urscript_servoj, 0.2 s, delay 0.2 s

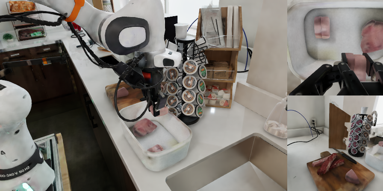R joints 41 -19 -51 -145 -20 132 3, 434 -72 144, 0 0 -100, -3 100 0, 32. Camera 199 -550 512, 34 80 -50, 90 -43 -8
servoj([0.7230, -0.3230, -0.8909, -2.5304, -0.3445, 2.3094, 0.0456])
rq_move(163)

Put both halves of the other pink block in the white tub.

servoj([0.7730, -0.1720, -1.0597, -2.4917, -0.2234, 2.4093, -0.1710])
rq_move(255)
